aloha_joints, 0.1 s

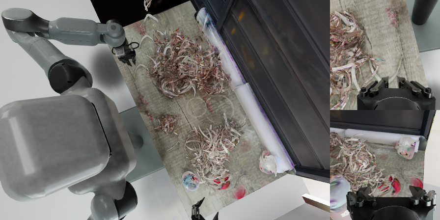R joints 84 -75 -87 115 4 -28 -78, 299 -453 174, 76 31 -57, 37 -93 -1, 89. L joints 127 -26 -73 -129 18 7 68, 214 366 105, 10 -16 -98, -98 17 -13, 21. Camera 211 -112 1220, 6 15 -99, 92 -39 0
[2.215, -0.455, -1.276, -2.257, 0.308, 0.114, 1.189, 0.24, 1.464, -1.306, -1.513, 2.009, 0.066, -0.493, -1.364, 1.00]

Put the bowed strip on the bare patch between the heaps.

[2.230, -0.232, -1.130, -2.269, 0.410, 0.173, 1.151, 0.22, 1.464, -1.306, -1.513, 2.009, 0.066, -0.493, -1.364, 1.00]
